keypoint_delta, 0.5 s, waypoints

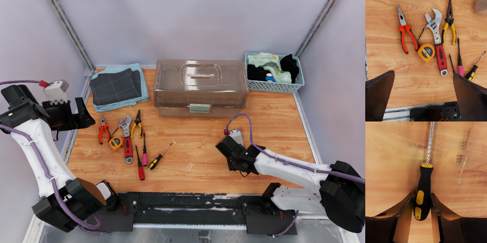R 217 835 278, 10 88 47, 97 -19 14, 25. L -373 610 358, 16 74 65, 98 -20 -1, 88. Camera 854, -1 86 50, 100 2 0

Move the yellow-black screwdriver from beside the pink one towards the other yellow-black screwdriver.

R499496501465500502517495509 L500500500500500500501500500
